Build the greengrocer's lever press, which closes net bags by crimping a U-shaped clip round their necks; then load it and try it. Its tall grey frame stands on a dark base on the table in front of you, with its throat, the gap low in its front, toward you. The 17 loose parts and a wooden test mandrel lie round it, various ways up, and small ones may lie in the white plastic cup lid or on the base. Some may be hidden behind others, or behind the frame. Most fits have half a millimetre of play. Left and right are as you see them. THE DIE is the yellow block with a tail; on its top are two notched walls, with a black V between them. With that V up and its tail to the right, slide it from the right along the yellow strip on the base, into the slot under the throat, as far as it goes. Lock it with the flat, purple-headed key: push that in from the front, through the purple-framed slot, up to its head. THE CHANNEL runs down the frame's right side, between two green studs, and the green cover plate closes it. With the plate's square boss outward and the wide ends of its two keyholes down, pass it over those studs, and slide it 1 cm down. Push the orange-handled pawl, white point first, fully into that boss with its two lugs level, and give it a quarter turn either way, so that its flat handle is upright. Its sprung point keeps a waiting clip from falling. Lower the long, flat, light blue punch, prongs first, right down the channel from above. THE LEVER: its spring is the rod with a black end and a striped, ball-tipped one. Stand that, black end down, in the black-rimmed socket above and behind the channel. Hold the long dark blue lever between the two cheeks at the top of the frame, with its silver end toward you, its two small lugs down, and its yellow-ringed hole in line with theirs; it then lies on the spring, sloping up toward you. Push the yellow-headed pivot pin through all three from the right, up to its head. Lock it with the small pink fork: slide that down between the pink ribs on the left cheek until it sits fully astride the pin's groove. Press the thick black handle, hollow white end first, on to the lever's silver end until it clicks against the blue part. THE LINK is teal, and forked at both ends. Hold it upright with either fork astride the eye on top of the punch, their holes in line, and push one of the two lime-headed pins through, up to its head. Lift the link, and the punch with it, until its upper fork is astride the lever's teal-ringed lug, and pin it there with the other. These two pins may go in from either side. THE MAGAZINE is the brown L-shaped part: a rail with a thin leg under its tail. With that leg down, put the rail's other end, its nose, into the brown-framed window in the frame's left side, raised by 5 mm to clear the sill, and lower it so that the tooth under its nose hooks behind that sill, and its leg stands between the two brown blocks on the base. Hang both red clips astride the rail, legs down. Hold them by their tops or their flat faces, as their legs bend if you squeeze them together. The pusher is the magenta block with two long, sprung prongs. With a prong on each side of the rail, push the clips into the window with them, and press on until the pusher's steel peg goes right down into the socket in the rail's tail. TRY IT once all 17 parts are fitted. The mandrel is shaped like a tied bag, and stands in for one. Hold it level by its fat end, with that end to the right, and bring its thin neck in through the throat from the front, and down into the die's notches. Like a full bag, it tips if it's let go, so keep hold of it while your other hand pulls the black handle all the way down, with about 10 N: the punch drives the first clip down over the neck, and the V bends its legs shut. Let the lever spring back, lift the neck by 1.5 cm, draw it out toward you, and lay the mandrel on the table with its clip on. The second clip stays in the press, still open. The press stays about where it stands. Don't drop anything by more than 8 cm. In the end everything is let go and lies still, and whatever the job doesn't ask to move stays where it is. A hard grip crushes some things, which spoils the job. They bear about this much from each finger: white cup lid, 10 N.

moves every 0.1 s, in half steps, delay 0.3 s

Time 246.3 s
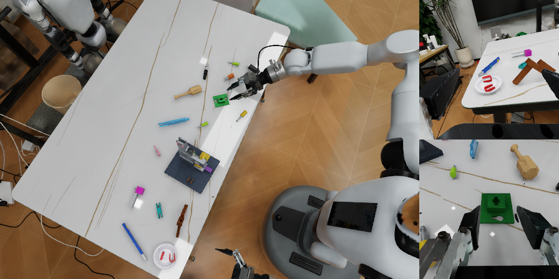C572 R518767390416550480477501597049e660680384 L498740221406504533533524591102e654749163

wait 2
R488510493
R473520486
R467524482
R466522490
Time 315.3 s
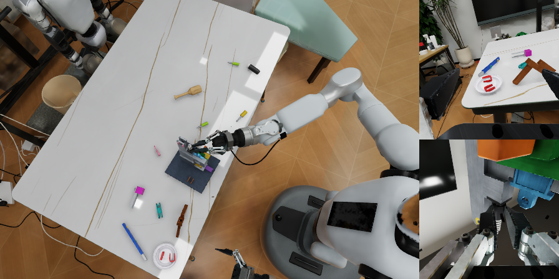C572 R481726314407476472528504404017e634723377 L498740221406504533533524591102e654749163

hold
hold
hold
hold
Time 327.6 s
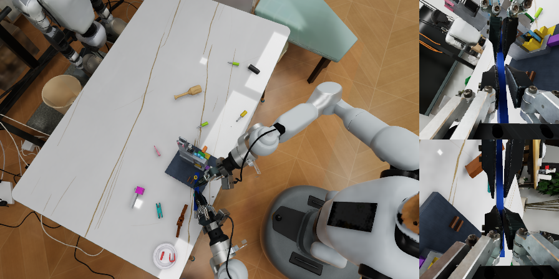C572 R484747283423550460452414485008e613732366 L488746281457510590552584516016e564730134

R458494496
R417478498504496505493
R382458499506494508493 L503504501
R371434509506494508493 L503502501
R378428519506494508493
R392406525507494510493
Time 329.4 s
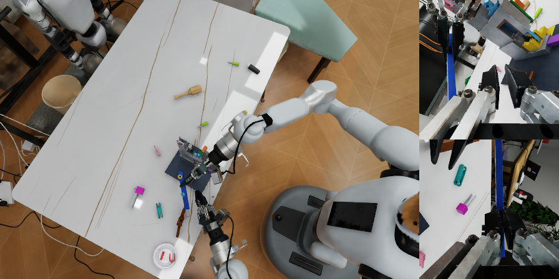C572 R477737280425539447482410460008e611729366 L488746281457510590552584516016e564730134

R539544484e530522497 L488494494
R527532483500494496493e515516495 L484486494
R521526483500494496493 L479482493502496504500
R518522482502494495493 L477478493503494505500
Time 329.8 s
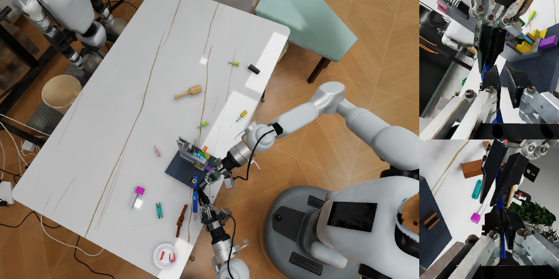C572 R484746279423537448484410459008e620734368 L491749282460512591554583514013e564730134

R518522482502494495493 L477478493503494505500
R518522482502494495493 L476478492504496505500
R518524482500494496493 L476480492504496503500
R518524482500496496493 L476480492502494504500
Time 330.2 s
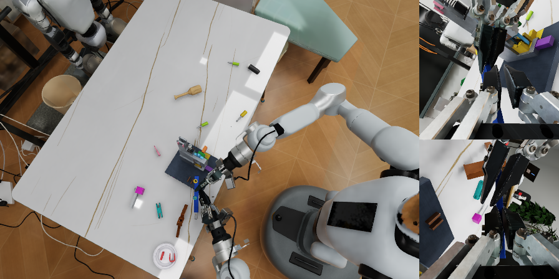C572 R485746279423537448485410459008e622735367 L491749283460512591554583513013e564730134

R518524482500496496493 L476480492503494505500
R518522482502494495493 L477478493503496505500
R518522482502494495493 L477478493504496503500
R518522482500494496493 L476478492502494504500
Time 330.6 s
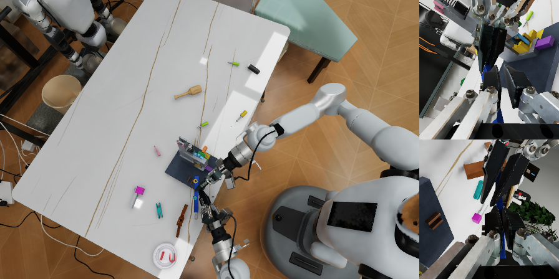C572 R485746279423537448485410459008e622735367 L491749282460512591554583513013e564730134

R518522482500494496493 L476478492503494505500
R518522482500494496493 L477478493503496505500
R507510477500494496493 L477478493503496505500
R498496472500494496493 L476478492503496505500
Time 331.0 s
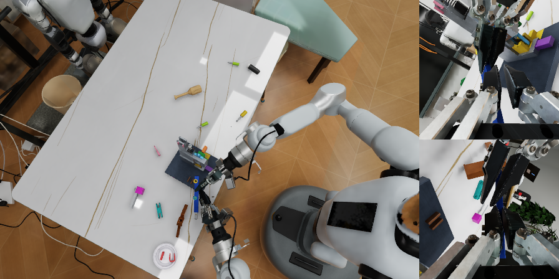C572 R485746279423537448485410459008e621735367 L491749282459512591555583514013e564730134

R473462458500496496493 L479478493504496503500
R452434446500494496493 L485484496
R426412458 L493490499
R413406480
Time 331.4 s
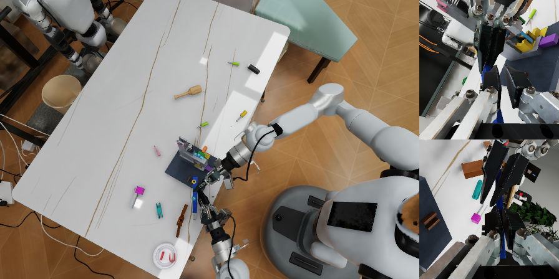C572 R483744276425539447483411458008e615733365 L489748282458511590553583515014e564730134

R428438503
R448472525499500498493e465484482
R507542539
R558580532499500498493
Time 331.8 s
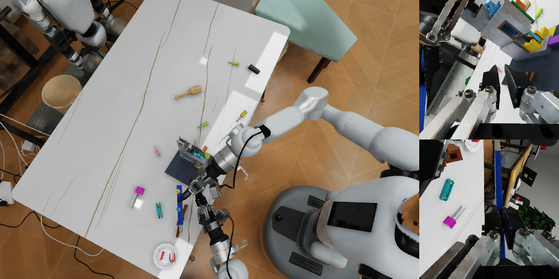C572 R469726268426539444485411458008e601730360 L488746282457509590552584516015e564730134

R587604520
R588588507
R577568499
R565560497501498497493
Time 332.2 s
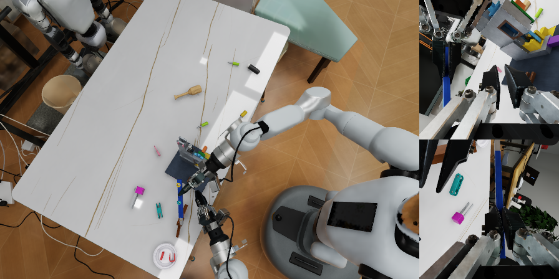C572 R478741275427540445483411458008e609733363 L488746281457510590553583516015e564730134

R549552492 L493484499
R543550488501496493493e532518498 L485478496503496505500
R533544486501494493493e521516497 L477474493503494505500
R528542484503494492493 L472472493504494505500
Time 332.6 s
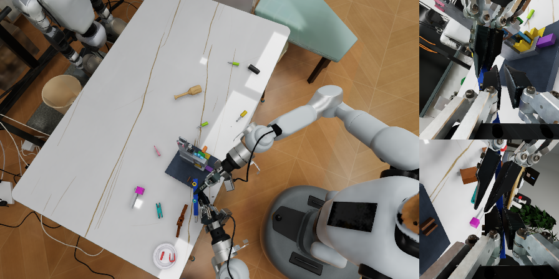C572 R486746277425538446485410459008e620737366 L492750282460512591555582513012e564730134

R525540483503494492493 L470470492505494506500
R525540483503494492493 L469470491503494507500
R525540483503494492493 L469470491503492507500
R525540483503494492493 L470470492504492505500
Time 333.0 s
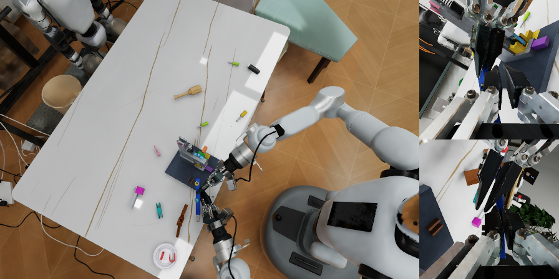C572 R486747277425537446485410459008e622738365 L493751283461513591555582512012e565730134

R525540483503494492493 L470470492504494505500
R525540483500494491493 L469470491505494506500
R525540483500494491493 L469470491503494507500
R525540483503494492493 L469470491503492507500
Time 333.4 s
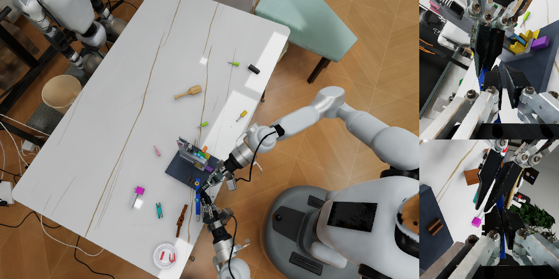C572 R486747277424537446485410459008e622738365 L493751283461513591556582512012e565730134

R525538483503494492493 L469470491505492506500
R525538483503494492493 L470470492504492505500
R524540484502494490493 L476468478504494505500
R524540484502494490493 L484468461505494506500
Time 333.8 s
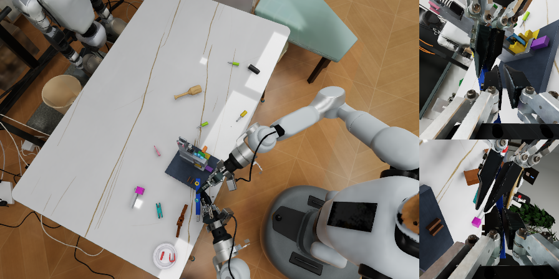C572 R486747277424537446485410459008e622738365 L493751283461513591555583512012e565729133

R522540490503496492493 L490466447505494502500
R518538496504498494493 L495468443506494495500
R516530497502498495493 L497482453510500471508
L525510473514510442506
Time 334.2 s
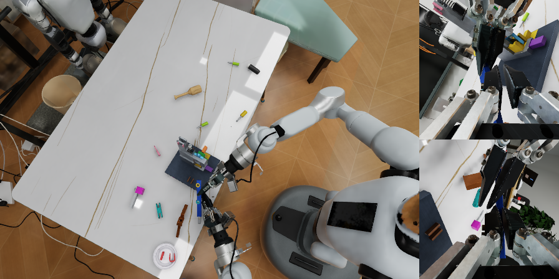C572 R488748275426538445484410459008e622738365 L494748277460511591556581514012e566724130

L512510470517510434508
L507510463519510433506
L500516453517510434508
L495518447517510434506
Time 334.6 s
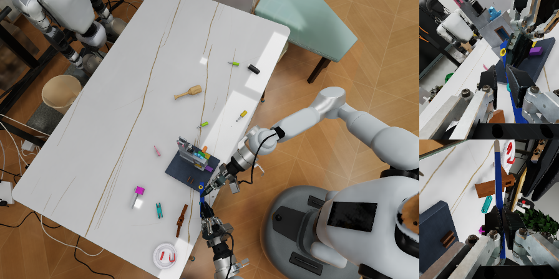C572 R490753275428541444482411458008e623739365 L495745270467513594580556520021e567713125

L485520445516510437508e504510500
L481522447515508439506e505528506
L478518468513506449508
L481518489510504462505
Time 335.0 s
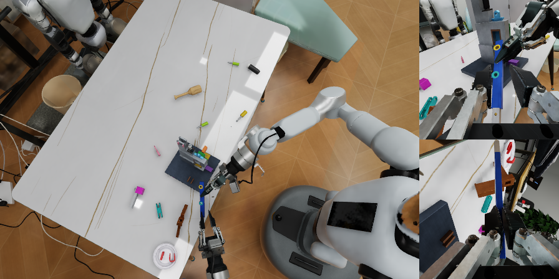C572 R490753275428541444482411458008e623738365 L495747259484512598599502516031e567712125

L489508510507502479500
L494508520502500495500
L501502515
L503502505
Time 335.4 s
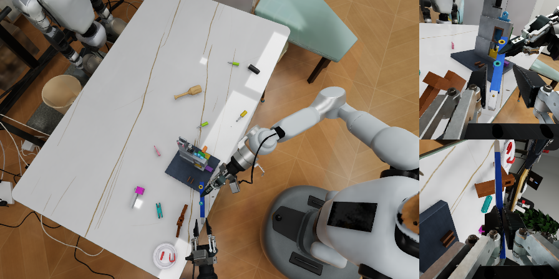C572 R490753275428541444482411458008e623739365 L492750258488508599597479514037e567718127

L505504502
L505504502
L505504502
L505504502
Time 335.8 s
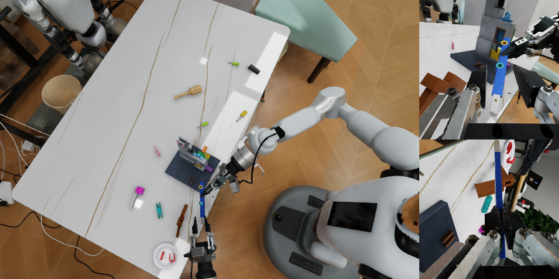C572 R490753275428541444482411458008e623739365 L492750259488508599597479514037e567720128

L504502503
hold
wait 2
L513508489498504496500
L525516479497506495500
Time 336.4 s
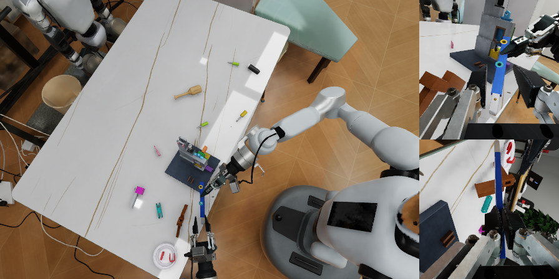C572 R490753275428541444482411458008e623739365 L492750259488508599597479513037e567719127

L515516495497504495500
L501508520
L496500520
L495502504
L496502497
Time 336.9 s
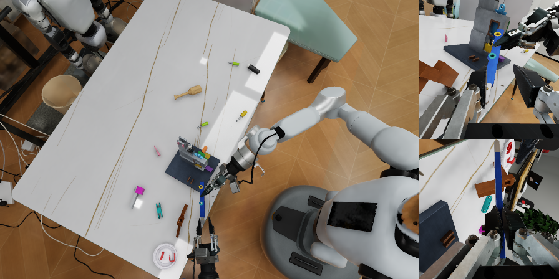C572 R490753275428541444482411458008e623739365 L496752259492510599597476510037e567719127

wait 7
L497506508501506506500
L494512516501512511500
L489518523502516514500
L484522523504520518500
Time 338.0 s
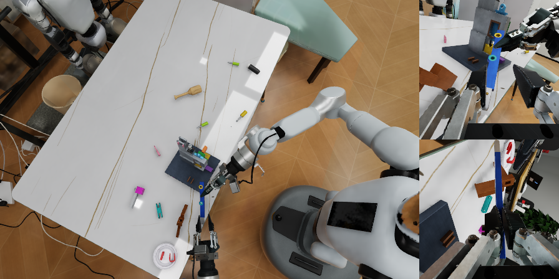C572 R490753275428541444482411458008e623739365 L495753260493510599597478509037e565723130

L485514525503512512500
L489506523
L499500521
L503500521
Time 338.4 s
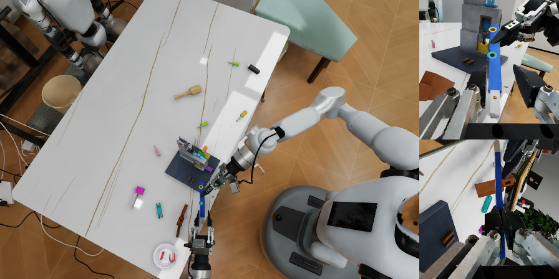C572 R490753275428541444482411458008e623739365 L494757265504507600599488497037e561731137

L504498513500502500463
L503498507500502500463
L504498503500502500475
L499500503500500500485
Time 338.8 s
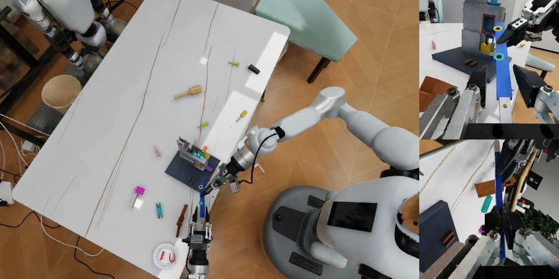C572 R490753275428541444482411458008e623738365 L493757269504508600599488497021e560734139

L499500503500500500485
L501500502502500499485
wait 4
R499500498500500500514
R499500498500500500508
R499500498500500500506
hold
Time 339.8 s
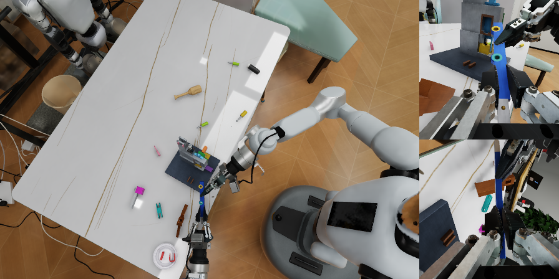C572 R490753275427541444482411458012e623738365 L494757269505507600599488496016e559734140

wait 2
R512494512 L499484512499498494490
R524486522 L500468522499494489490
R539472539497504495500 L502426546502488472490
R550462545492508488500 L503398561503480456490
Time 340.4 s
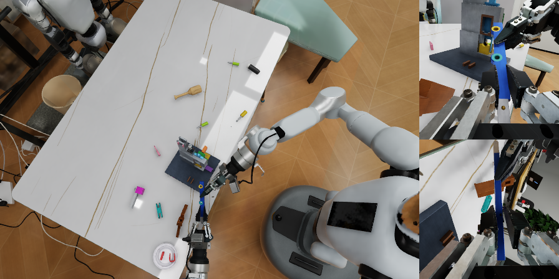C572 R492752276428540444482411458016e626737367 L493756270503507600599484498016e559734139

R543464548477520471500 L510378571504478449490
R531466545463532456500 L515380573504476443490
R529482566459536451509 L515384568504476445490e492530528
R531498587459536451509 L519386562504480449490e479530539
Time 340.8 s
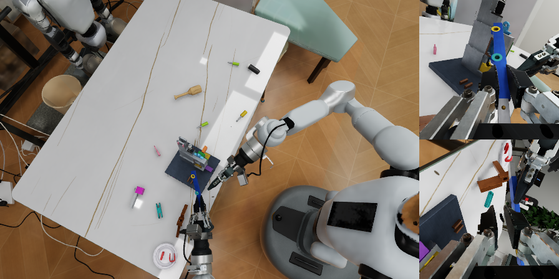C572 R500746284429546446463411473016e633734371 L491737282487508599586451515016e559735141

R542520615461536452511e563492512 L513396556505480451490
R551526629465532455506e578486514 L512398552503480452490
R556530635470530461508 L511400555504478449490
R554528636473528466506 L509394556505476446490
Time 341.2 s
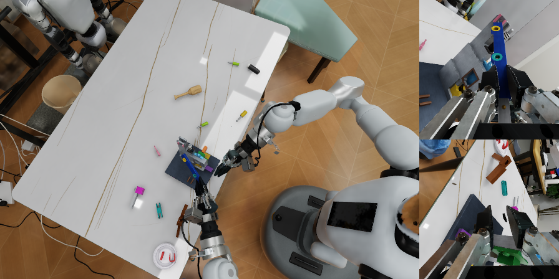C572 R507745299433553447434425507025e640731374 L491719293475512596559423525016e554738148

R560532633475524467509 L512402557505474440490
R561530635479522470506 L508402558505472437490
R560528633480520472500 L508426554504472438490
R561530632481520474500e548468503 L502450546504472438490
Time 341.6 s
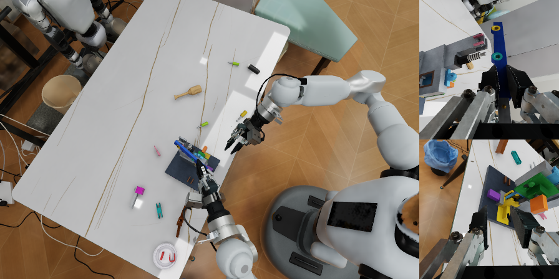C572 R520751324439559447421449535034e656725377 L490701303463524590514406531016e541739168

R562530634481522474500e541470502 L500498531503476447490
R564530633479520475500 L498530519502482459490
R561530631480520476500 L496544506499490479490
R558534630481522474500 L497532504e506508486
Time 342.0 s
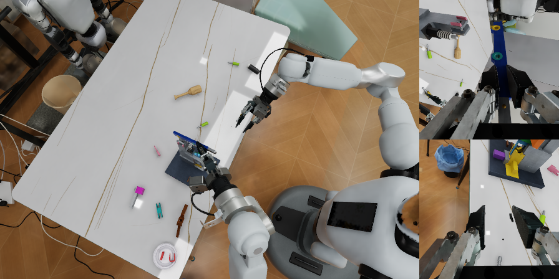C572 R533757349444562445419472551038e666717378 L492691312460538583466409526016e527733189

R539540599481522474500 L500518500e504502480
R520544568479522475500 L499506498
R501538521486512485500
R489528501497504495500e489492505
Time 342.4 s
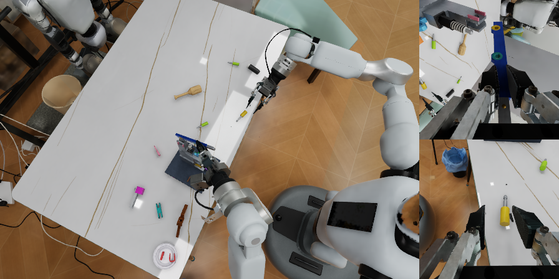C572 R544764373448564443424495564038e667715379 L491698313461543581456414525016e527733192

R490510494e496484506
hold
R500496504
R500496504
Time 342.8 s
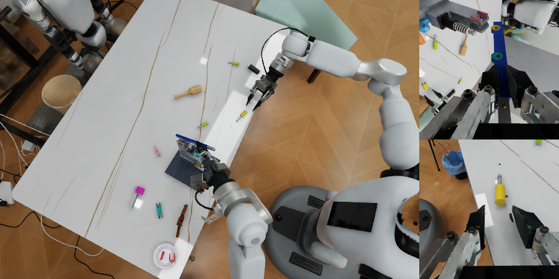C572 R543770374450564442427504568038e665716379 L491698313460543581456413525016e527733191

R500496504
hold
hold
hold
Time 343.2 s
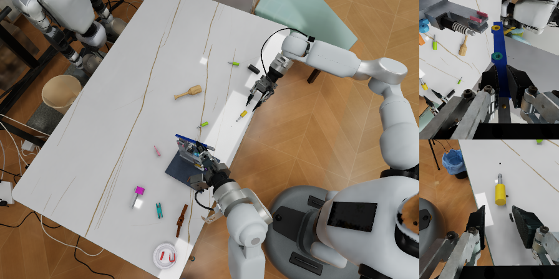C572 R543770374449564442427503568038e665715379 L491698313460543581456413524016e527733191

R489504490498504505500
R474508479497506508500
R477518471498502505500
R477518471
R482518477
R487516482e494500501
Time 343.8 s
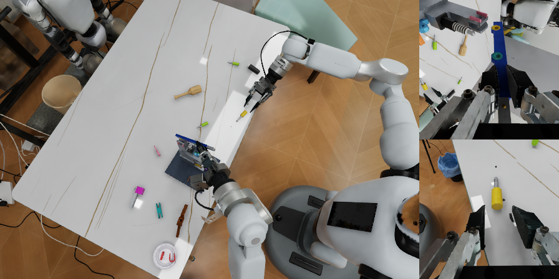C572 R539771371445561443429501570038e665716379 L491698313460543581457413524016e527733191

R492508488500500500463e499494503
R497502495500500500463
R500500500500500500474
R502502499500500500486
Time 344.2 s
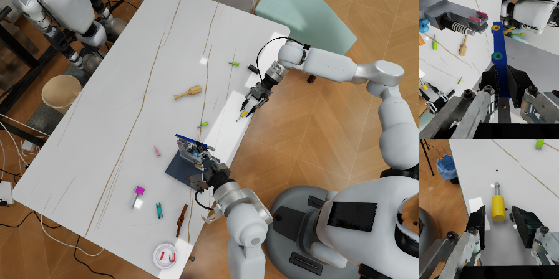C572 R537774368445561443429501570021e664717379 L491698313460543581457413524016e527733191

R500500500500500500486
R500500500500500500486
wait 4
R499484498
R499468498
R487436486504496509490
R474414475508494516490
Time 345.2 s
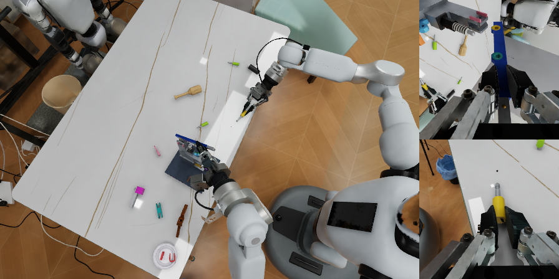C572 R537773368445561443429502570015e664716379 L491698313460543581457413524016e527733191

R443416450512490525490
R417428433517486532490
R400432430520482537490
R396430446522482541490
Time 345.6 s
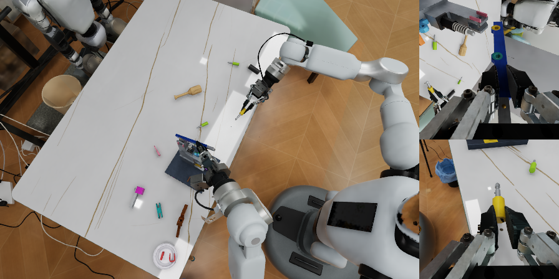C572 R531759365440559445427490568015e663716379 L491698313460543581457413524016e527733191

R400420464519484540490
R407412472518484538490
R413402475518486533490
R416400469517488532490
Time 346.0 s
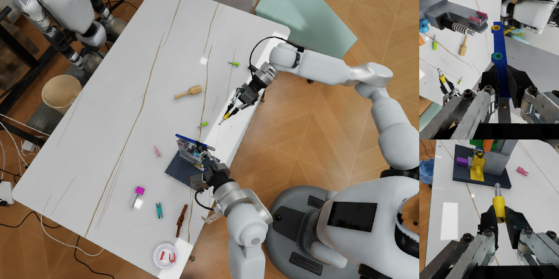C572 R508742352432548445427457553015e649722378 L491698313460543581457413524016e527733191

R426406456514488529490
R432418446511490523490
R445446442508494516490
R456468441506494513490e451514481
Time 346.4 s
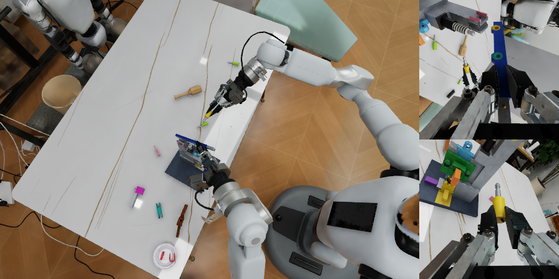C572 R493724346427540444434437541015e636724377 L491698313460543581457413524016e527733191

R471492454503496507490e465516483
R483494464
R492498488
R497500490
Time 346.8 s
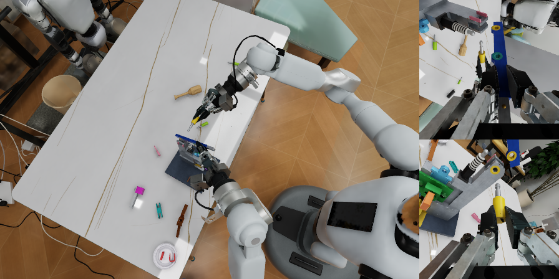C572 R483716335426535443439429536015e626725375 L491698313460543581457413524016e527733191

R498500496
hold
L501504497496500502490
L503506496493502503490
